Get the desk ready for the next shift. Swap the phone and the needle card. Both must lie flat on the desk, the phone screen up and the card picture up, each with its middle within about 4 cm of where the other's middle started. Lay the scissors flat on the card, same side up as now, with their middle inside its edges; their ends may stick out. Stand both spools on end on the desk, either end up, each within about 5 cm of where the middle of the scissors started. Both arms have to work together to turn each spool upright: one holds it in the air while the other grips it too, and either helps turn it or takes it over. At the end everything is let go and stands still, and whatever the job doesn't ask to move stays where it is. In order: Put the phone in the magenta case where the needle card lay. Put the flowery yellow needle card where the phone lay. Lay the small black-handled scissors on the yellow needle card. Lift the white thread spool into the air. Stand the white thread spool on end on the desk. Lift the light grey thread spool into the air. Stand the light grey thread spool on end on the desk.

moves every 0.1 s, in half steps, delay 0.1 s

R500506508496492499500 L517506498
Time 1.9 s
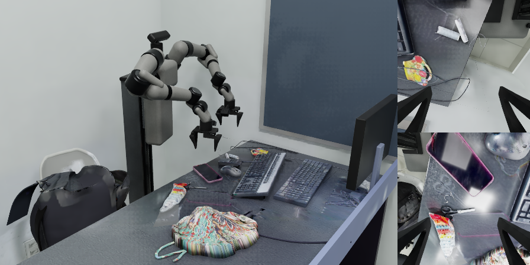C520 R508672661499600504595503470089e443585624 L542670742501600500406501533089e510585811

R497512516492482500500 L532514495
R497522534482464498500 L572528487500502502500
R502528546474448496500 L595540478
R505532561472440496500e584492529 L613546478501502504500
R512530558471438494500e596488537 L610550473501504506500e548550441
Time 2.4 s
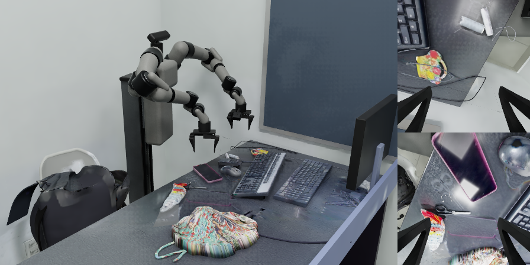C520 R506678667500599489600500497089e450586626 L560676741501600501405500531089e515590806

R519528555471438492500 L598554472
R517532555473442492500 L584556473499504504500
R504550540480460498500 L545566479499504504500
R505558526488476497500 L513576487
R504564511494490499500 L492580488
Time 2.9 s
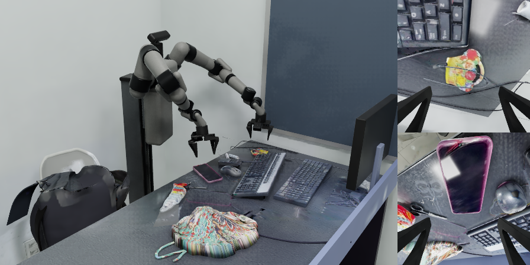C520 R510688678513595470591500541089e470588635 L582690738499600501405498531089e524602793

R492570508 L495580493
R494550507 L497556493
R492530507 L499534494
R497512505 L502514492
R497504503 L503504495
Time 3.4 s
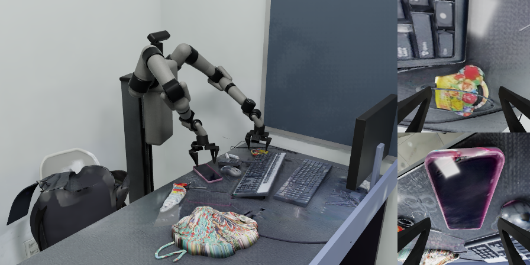C520 R510699679513594469590501543089e475596638 L581704737497600502405496532089e524611790

L501500496
L503500497
L503500497
hold
hold
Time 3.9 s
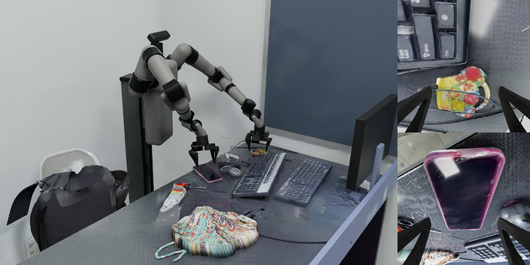C520 R510699679514594469590501543089e475597638 L581704737497600501406497533089e524611789

hold
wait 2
R500508502 L502506498
R499514504 L504514499
R497522505 L503520497
R497524505 L501522496
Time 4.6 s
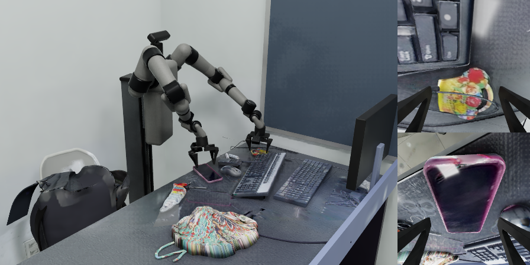C520 R509702680514594469590501543089e476599639 L582707737498600501406498533089e524612788

R497524503 L499520496
R500522502 L500518500
R500522500 L500512500
R500520500 L500506500
R500514500 L500506500
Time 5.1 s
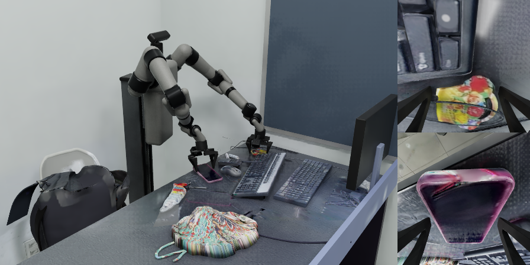C520 R509708680514594469590501543089e476604640 L582710736498600501406498533088e524615787

R502508500 L498506500
R502504500 L498504502
Re493508494 L498502502
Re491506494
R497502495
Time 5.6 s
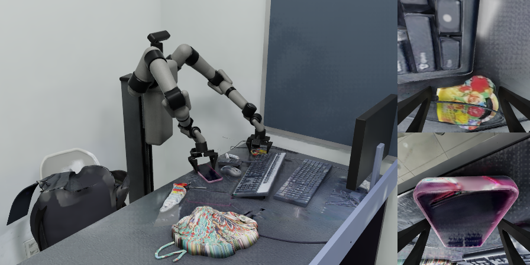C520 R509709680515594469590500544089e476605640 L583710736498600501406498533088e524615787

hold
hold
hold
hold
hold
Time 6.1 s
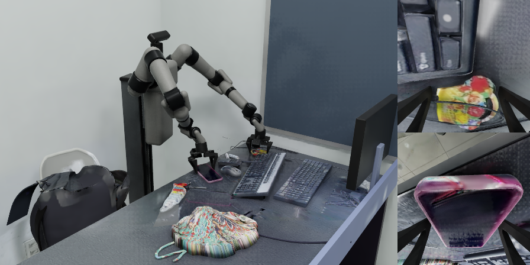C520 R509709680515594469590500543089e476606639 L583710736498600501406498533088e524615787

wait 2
L498502500
L498504500
L498506500
L498508502
L498508502
L498508502
L498508502
L498508502
L498508502
L498508502
L498508502
L498508502
L498508502
L498508502
L498508502
L498508502
L498508502
R500500502500500500480 L498504502500500502486
R500500502500500500480 L498502502500500502486
R500500500500500500487 L495502503502500502493
R500500500500500500487 L496502501
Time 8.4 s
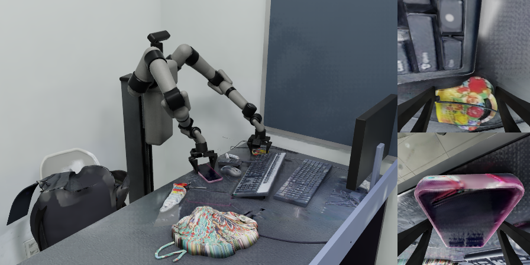C520 R509709680514594469590501543084e475606639 L583710736498600501406498533079e524615787

R500500502500500500487 L496500501
hold
R500492500 L489500502500500502506
R500484500 L481498504
R500464500 L465498503
R503450495 L456500513
R508442492 L453500516
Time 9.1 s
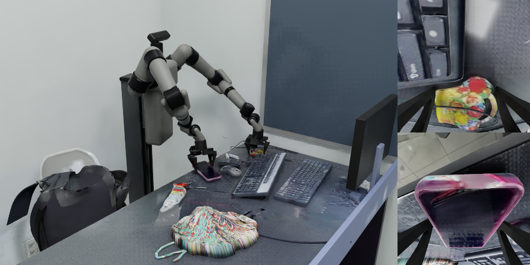C520 R508705681513594470590501544084e475603639 L578709735497600500406498534079e524614789

R506442493 L451500516
R504448493 L453498510
R504454493 L454498504
R502470492 L453498498
R503482495 L452500494
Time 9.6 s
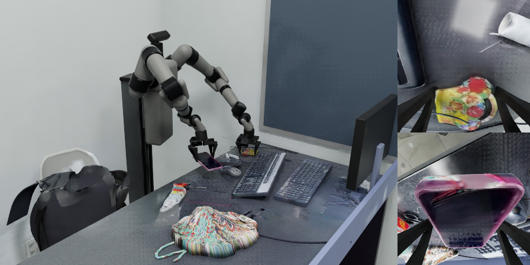C520 R509693681514594470590501544084e473594637 L567709736498600500406498534079e521612795

R501492494 L459498493
R501496496e493502494 L466496495
R500496498e493504494 L480476496
R504496499 L486458497
R502496502 L493434496
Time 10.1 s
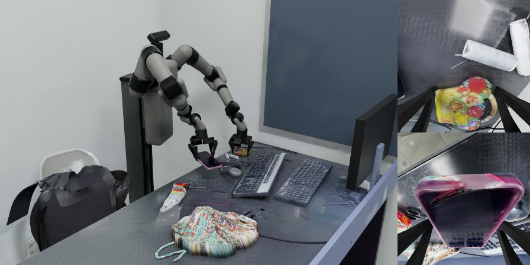C520 R508692680514594468590502543083e472593636 L557706734497600500406497534079e520610797

L497418495
L498434498
L498458500
L495482505
L493492505
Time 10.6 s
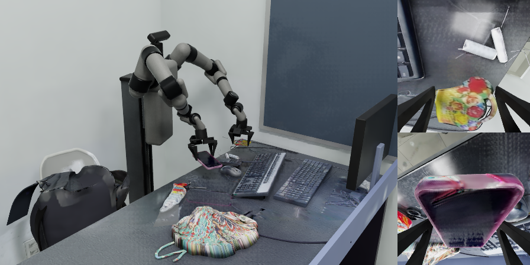C520 R508692680513594469590501543083e472593636 L557694732498600499406498534079e520603799

L497496505
L497496505
L497496503
L497496503
L498498502
hold
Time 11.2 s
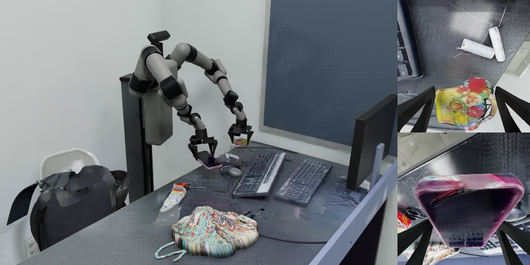C520 R508691680514594469590501543083e472592636 L557693733498600500406498534079e520603799

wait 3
R503500484500492500490 L488498487
R509500467500484500490 L479500473500504500500
R518498426500464498490 L454500441500510500500
R527494395498448498490 L436498410498516500500
R528492361495446497490 L420494388496520499500
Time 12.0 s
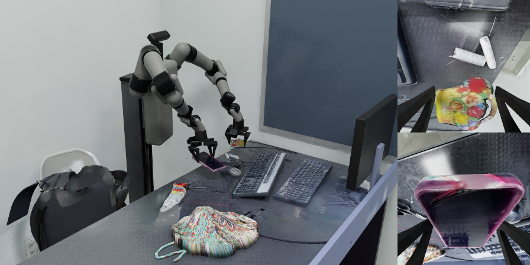C520 R512692671521595476575500566083e464585633 L548694725497600502407496538079e522605793

R526492360497442497490 L422494387497518497500
R525492366496440499490 L420496386498518500500
R527492367496438499490 L420494386498518500500
R526492373498438500490e490492498 L424496389497518497500
R523494376498440500490e505506497 L424496389496518499500
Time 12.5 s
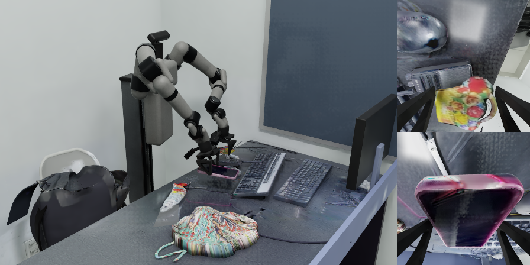C520 R519690638532594491526501597083e454573631 L527693698497600502414497551079e526613772

R521496404500456500490 L422498389498518500500
R511502433500466502490 L420498388498518500500
R509504479504480501490 L426500400498516500500
R503504497502494500490 L435504412496512499500
L459520446498508500500
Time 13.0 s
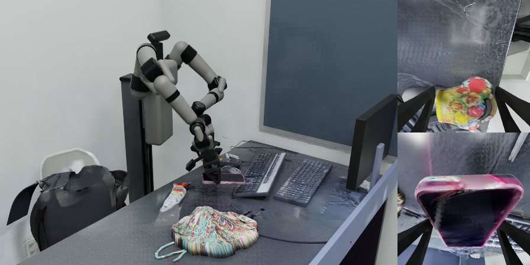C520 R522689622534594498501501600084e455575631 L509693673498600501422497562079e524618750

L477530473
L496538491
L499540494
L499540494
L500540492
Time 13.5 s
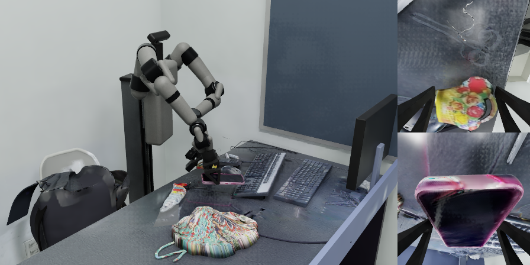C520 R522690623534594499501501600084e456575631 L506701672497600503422496563079e521623744

L498538491
L498536491
L498526491
L498518491
L500508490
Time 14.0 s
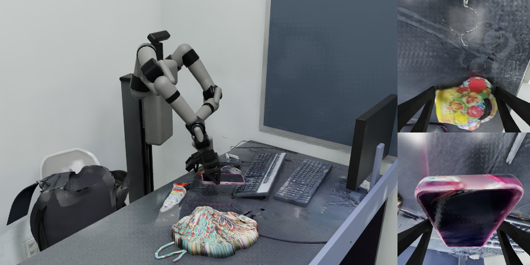C520 R522690623534594499501501600084e456575631 L506709672497600503422496563079e519627744

L500504492
L500502492
L500502492
L500502492
L502502492
L501502494
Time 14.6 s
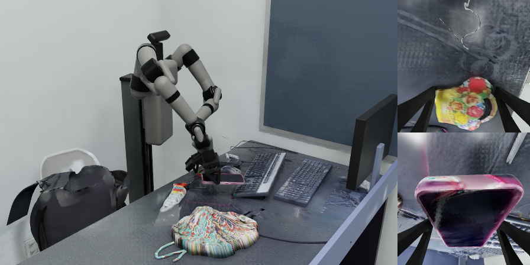C520 R522690623534594499501501600084e456575631 L506709671497600502422497563079e518628744

hold
hold
hold
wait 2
L500500500500500500514
L500500500500500500512
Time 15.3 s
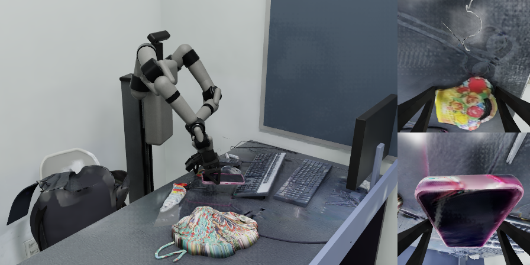C520 R522690623534594499501501600084e456575631 L506710671498600502423497563082e518628744

L500500500500500500508
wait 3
L500486500
L500472500
R503500505 L501446504
R504500509 L504428511
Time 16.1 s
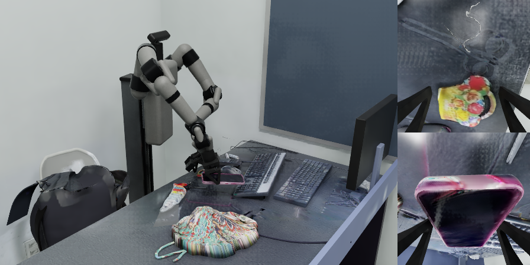C520 R522690623534594499501501600084e456575631 L505704669498600500424498564089e520625746

R518500541500498500490 L519438537
R530498570 L537456565
R547496611502494500490 L552476610504496499500
R561492624500494498490 L562482630504494499500
R564492631498494498490 L569486636502496498500
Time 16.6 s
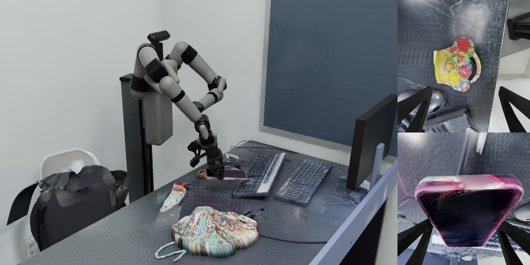C520 R530690641533594500499501600084e462576634 L512694687497600501424498565089e525615761

R557494631500494500490 L569484632
R553496630500494500490 L567482631
R553498632500494500490 L567480631501494496500
R550500636502494500490 L563480633501494496500
R548504637502494500490 L557480633
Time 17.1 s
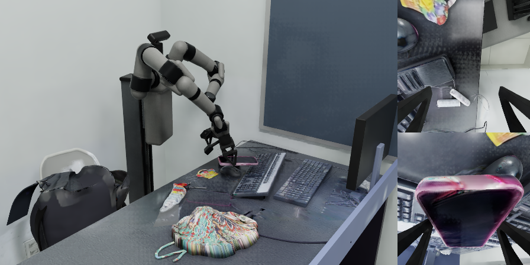C520 R544688670535594500495502600084e474579640 L525691715498600500424499565089e523602790

R547504633500494502490 L542482636
R549502630500494502490 L527484639e427410580
R551500634502494500490 L512488642e420412568
R551500634502494500490 L503490644
R546500635500494502490 L507490645503496497500
